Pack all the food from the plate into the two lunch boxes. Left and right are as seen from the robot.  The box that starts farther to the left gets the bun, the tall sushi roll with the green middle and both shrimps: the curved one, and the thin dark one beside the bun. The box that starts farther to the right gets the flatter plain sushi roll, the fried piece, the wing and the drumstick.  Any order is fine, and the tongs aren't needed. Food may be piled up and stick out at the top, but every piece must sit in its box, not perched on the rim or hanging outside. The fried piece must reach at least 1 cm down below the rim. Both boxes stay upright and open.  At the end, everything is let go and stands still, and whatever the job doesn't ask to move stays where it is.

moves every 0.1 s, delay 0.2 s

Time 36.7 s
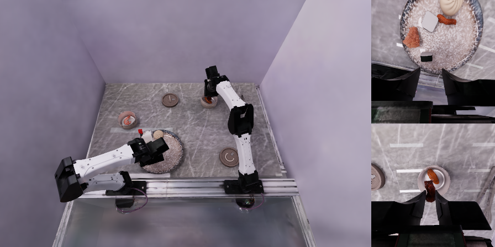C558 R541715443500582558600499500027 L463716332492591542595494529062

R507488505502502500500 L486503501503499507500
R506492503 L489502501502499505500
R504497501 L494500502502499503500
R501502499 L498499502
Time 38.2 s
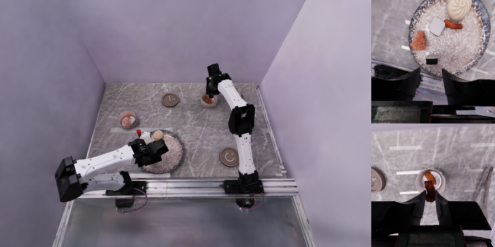C558 R544711444502581559600499498027 L459717332485588544595500532062

R501532514 L503532507500498498500
R501539515 L506527507501499496500
R501535512 L508520507502500496500
R502532509503500501500 L507515506502500496500
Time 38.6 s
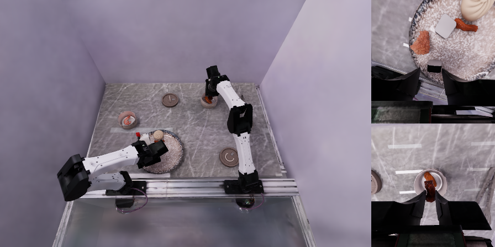C558 R543718446503582558600498498027 L456726333480589541593504537062

R501524508504500501500 L506509505501500496494
R501519507504500501500 L505504505501500497494
R501510508504500501514 L504502504501500498487
R501503507503500501510 L503501503500500498487
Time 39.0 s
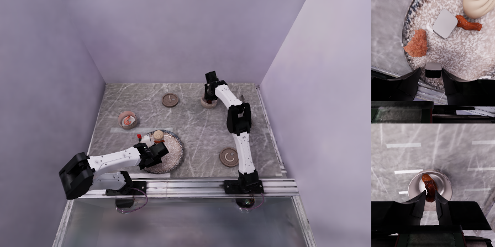C558 R543728446503582557600498498027 L457731334481589543593502537059

R502500506503500501508 L501501503500500499487
R502502504 L501501503500500499487
R502492503 L501501502500500499487
R503482502502500500500 L500501501499500499487
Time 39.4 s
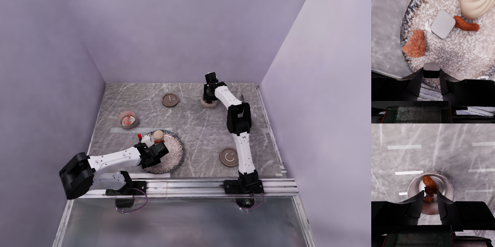C558 R543729448503581559600499497037 L458731334482588543593501537042

R503467501503500500500 L500494500499500500487
R503453501504500500500 L500486499499500500494
R503447501505500500500 L500482498499501500494
R494444491505495500500 L501464499500501499494
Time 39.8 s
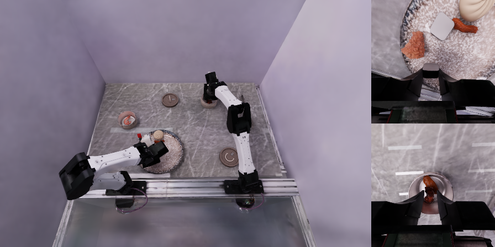C558 R543727448502580559600499497037 L458731335482588543593500537039

R485444480504491500500 L502449500500500499504
R475450469503486500528 L498445503500501499500
R466459464502482500528 L492449505499503501500
R458471460501479500519 L485458504497504503500
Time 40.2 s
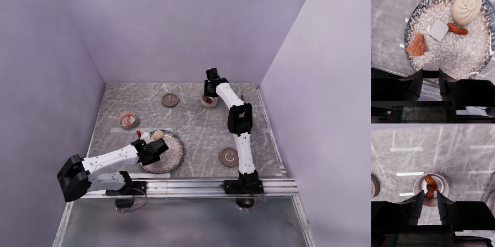C558 R543719447501579561600499499041 L459722336484588545593498537039

R466480473501483501500 L486471500497504503500
R468484475502484501500 L488478505497507502500
R469483476503484502500 L488484509498508501500
R465482470503481502500 L487484516499509500500
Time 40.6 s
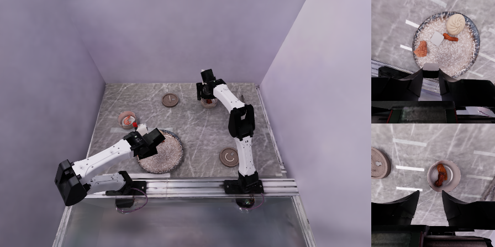C558 R532714436493581559599498515064 L456711339484588545593499536039

R470476477504484502500 L493484514500509499500
R463474476505482503500 L497485517501511498500
R462476474505482503500 L498485520502512497500
R462480468503480503500 L497485525503511496500
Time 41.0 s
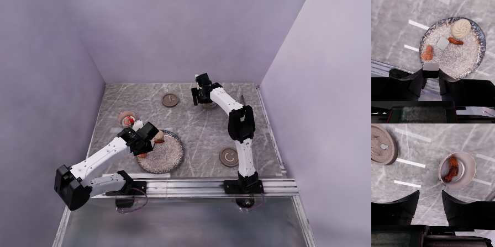C558 R525716428486582555596498527064 L450709342482589541595504532039

R468480474503483503500 L499486522503509496500
R467480475503483503500 L501486523504511496500
R467480474503482503500 L500487526504512496500
R464482468503481502500 L497488530504513496500
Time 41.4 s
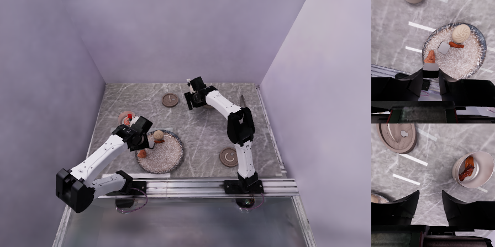C558 R516715420478583552591499541064 L446708347485590541596504526039

R468481472503483502500 L498488527504511497500
R467481471503483503500 L499487530505513497500
R467481471503482503500 L498486532505514496500
R465482467502481503500 L495486537505514496500
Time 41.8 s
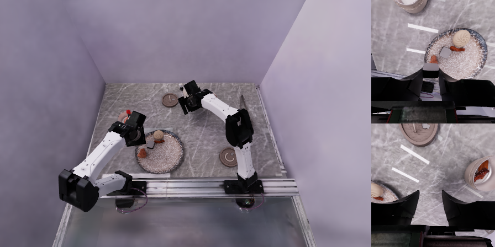C558 R507716412471583547584499554064 L442708352488590541598504519039

R470482472502483503500 L497487533505511496500
R468482470502482503500 L498487535506514496500
R469482468502482502500 L496486538506515496500
R466483465502481502500 L491485543506516496500
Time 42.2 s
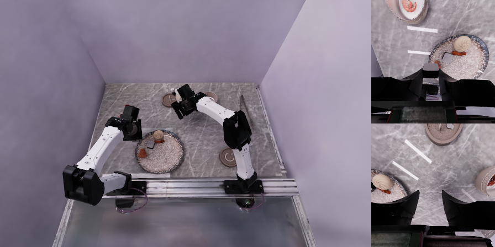C558 R498716404465583543576499565064 L438707359492591540599504512039

R471483469501483502500 L493485538507513497500
R470483467501483502500 L495486538507515497500
R471483468500482502500 L494487539507516497500
R466483465500481501500 L490487545507517497500
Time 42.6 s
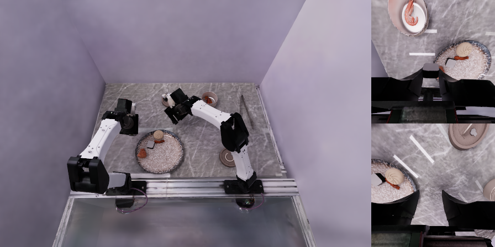C558 R489716395459583537566499575064 L432707367497592540600503502039

R471483471500483502500 L492488539507513497500
R468488468500482501500 L493489538507514497500
R470497467499482500500 L494489539507515497500
R467500464498481499500 L491489544507516497500
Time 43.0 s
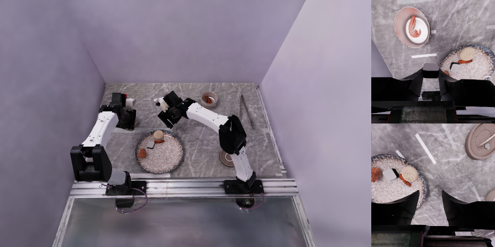C558 R480713387454583532554498584064 L427708375501592539600502492039

R472501469498483499500 L492490537507513497500
R471502467498483499500 L493492535507513497500
R472502467498482498500 L494492535507513497500
R469502466498481498500 L492493539507513497500
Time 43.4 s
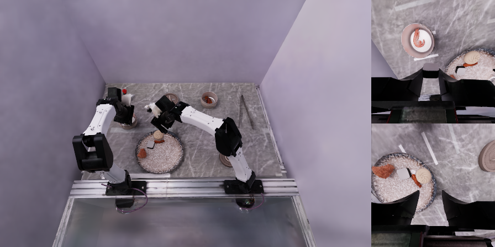C558 R471713378450583525542498591064 L422709384506592539598501481039

R474501470498484499500 L495493533506511497500
R479503470497485498500 L496493528506510497500
R484503474497487498500 L499492526507509497500
R483501477498487499500 L499491525507509496500
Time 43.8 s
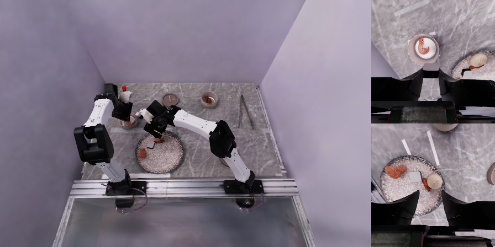C558 R463714371448584518529498596064 L418711391510592538596501473039

R485502478498488499500 L499493523506507496500
R487501478498489499500 L500492522506507496500
R489500481498490499500 L501491520506506497500
R491500484498491500500 L502491519506506497500
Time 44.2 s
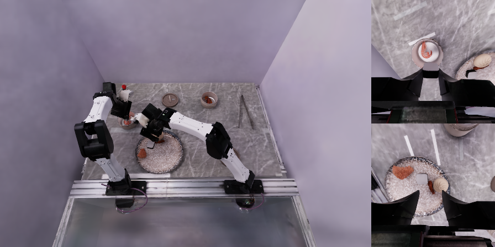C558 R458715366448584513521497598064 L415712395513592538594500467039

R492500485498492500500 L502491518505505497500
R493500485498492500500 L502491518505505497500
R491500484498492500500 L502492518505504496500
R492499485498492500500 L503491515505504496500
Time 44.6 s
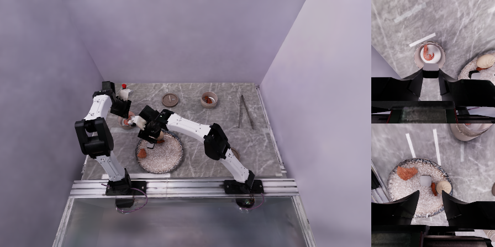C558 R456716364448585511516497599064 L414713398514591538593501464039

R494499487498493500500 L504491512505503496500
R497499489497494500500 L506489511505503496500
R498498490497495500500 L506488510505502496500
R498498491498496500500 L506489510505502497500
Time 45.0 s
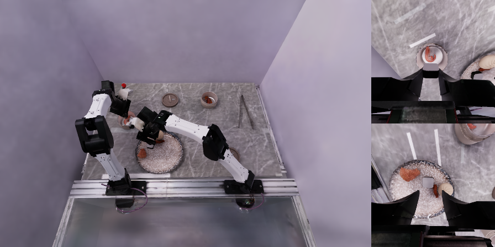C558 R454716362448585509513497599064 L413714399515591538592501462039

R498498491498496500500 L506489510505502497500
R498499492498496500500 L505490509504502497500
R498499493498497500500 L504492507503501498500
R499499496 L503496504
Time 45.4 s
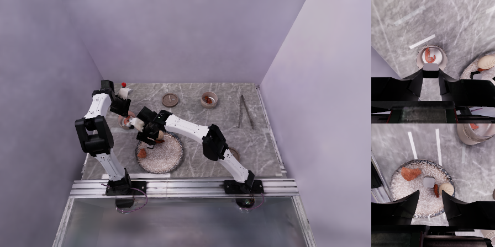C558 R454716361448585507511498599064 L414712401517590540592500461039

hold
hold
hold
hold
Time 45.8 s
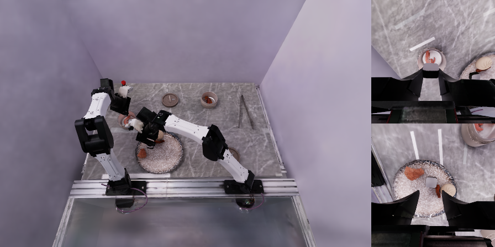C558 R454716359448585505509500600064 L414711402518589542592500460039

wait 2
R496510502501504499500
R491521501500507498500
R489533502500508497500
R488541502501509498500
R491537504502508498500
R493532506502507499500
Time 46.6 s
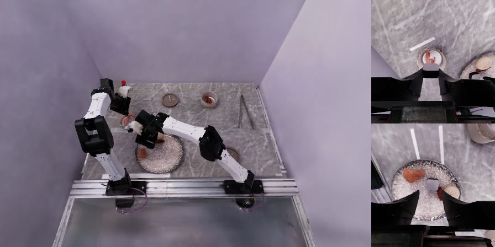C558 R453722358451587504511502599064 L414711402518589542592500460039

R495525507502506500500
R498523506502505500500
R500515504502504500494
R500510504502503500494
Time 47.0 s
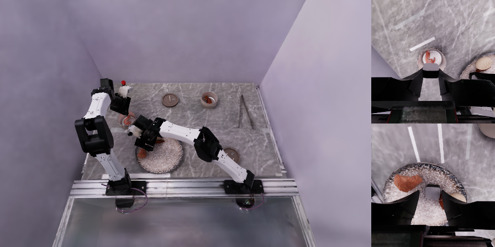C558 R451731358452588506514501599064 L414711402518589542592500460039

R499505504502503500487
R500505503501503500487
R501505503501503499487 L498508495
R500505503501503499487 L496515492
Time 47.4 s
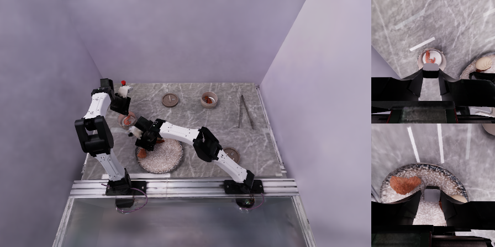C558 R451733358452587506515501599053 L414711402518589542592500460039

R501505503501503499487 L496526491
R500504502501502500487 L495529494
R501493501501501501494 L495525501504501501500
R501483500501501502494 L496522506505502501500
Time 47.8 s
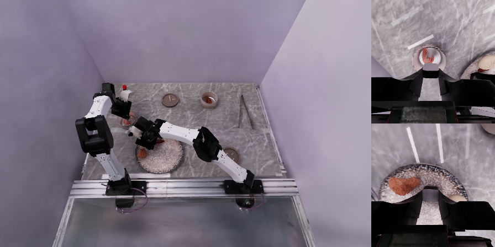C558 R450733359452587508517500599041 L414720398519591538592497461039

R502468500501500503494 L497514509505502501500
R502454500501500504504 L498511509504502501500
R502446500501500505500 L498508507503502501500
R506434505502501507500 L499503505503502501514
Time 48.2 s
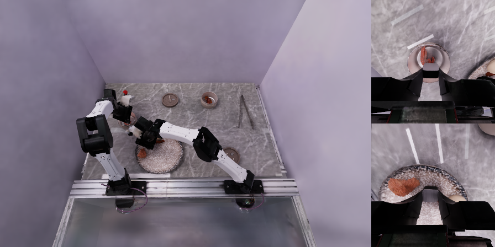C558 R450733359452587509518500598041 L414726398518590539592498462039

R510425510503503509500 L499501503502502501510
R515419514503504510500 L499499502502502500508
R512430512503503510500
R521443520502505508500
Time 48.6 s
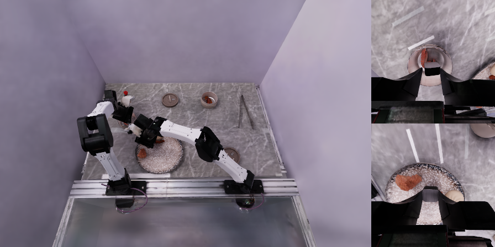C558 R451726359451587509518500598041 L413728399518590541592499462050

R529458525501507506500
R537467529500508504500
R531469525501507505500
R528466527502507507500 L502493500
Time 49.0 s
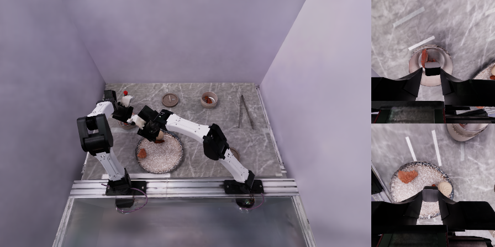C558 R458716366449585514525499597041 L413728399518589541592499461050

R526466526503506508500 L502487500
R530466530503507508500 L502481500
R523467525503506508500 L501480500
R526468528504506508500 L501469502
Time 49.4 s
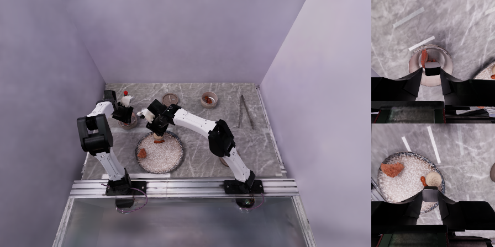C558 R466715374451585517533499595041 L413728399518589541592499460050

R526469527504506508500 L501459503
R531471528503507508500 L501451503
R524470524504505508500 L502455502
R525469527504506508500 L513463493
